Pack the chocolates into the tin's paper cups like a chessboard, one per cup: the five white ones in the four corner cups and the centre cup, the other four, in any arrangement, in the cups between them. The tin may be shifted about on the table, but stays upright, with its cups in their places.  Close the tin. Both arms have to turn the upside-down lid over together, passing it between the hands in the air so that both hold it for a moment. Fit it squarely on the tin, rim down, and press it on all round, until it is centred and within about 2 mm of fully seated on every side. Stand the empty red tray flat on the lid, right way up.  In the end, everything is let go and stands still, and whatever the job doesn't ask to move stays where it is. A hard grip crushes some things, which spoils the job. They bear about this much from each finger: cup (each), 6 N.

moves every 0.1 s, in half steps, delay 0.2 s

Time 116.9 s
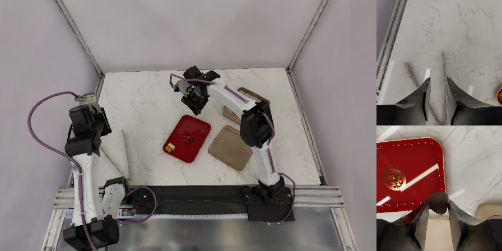C560 R502708392471593521553497585028 L405679359480559578597499526023

R636522560488496498490
R635520564489496501490
R629528571491496502490
R625534571491498502490
R601548560491498502490
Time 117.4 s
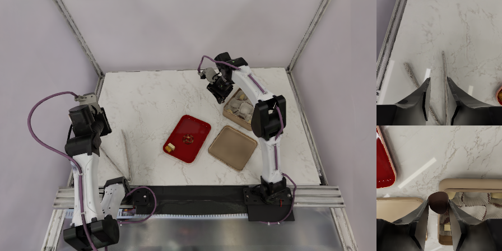C560 R531706407473594522558497581028 L405679359480559578597499526023

R578560547493498502490
R538556520491494503490
R509546505491492503490
R487534500493490504490
R484528499494492505490
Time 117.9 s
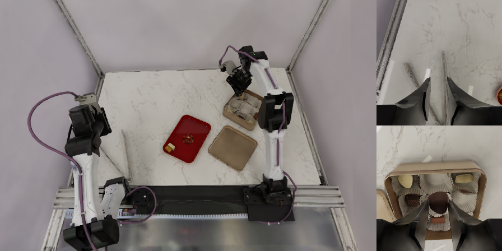C560 R552710418476594523563497578028 L405679359480559578597499526023

R484526499494492505490
R484528497493494504490
R486526498493494504490
R489522497495496503490
R491510495
